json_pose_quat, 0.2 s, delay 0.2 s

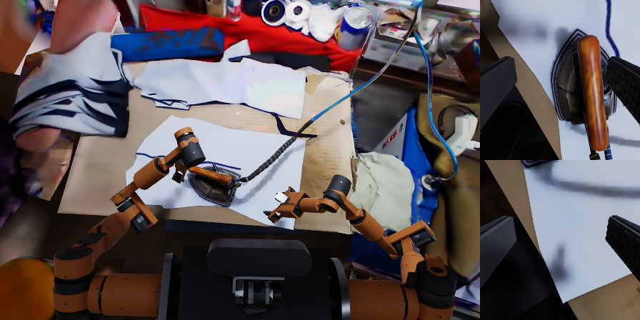R 331 -81 133, 25 42 -87, 83 -56 -3, 73. L 431 224 185, 5 11 -99, 89 -46 0, 72. Camera -29 24 1380, 39 1 -92, 2 -100 0
{"right": {"position": [0.331, -0.081, 0.133], "rotation": [0.131, -0.857, -0.449, -0.216], "gripper": 0.073}, "left": {"position": [0.431, 0.224, 0.185], "rotation": [0.034, -0.853, -0.519, -0.052], "gripper": 0.072}}

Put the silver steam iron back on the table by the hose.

{"right": {"position": [0.332, -0.079, 0.159], "rotation": [0.150, -0.837, -0.473, -0.232], "gripper": 0.072}, "left": {"position": [0.432, 0.247, 0.198], "rotation": [0.031, -0.872, -0.486, -0.053]}}
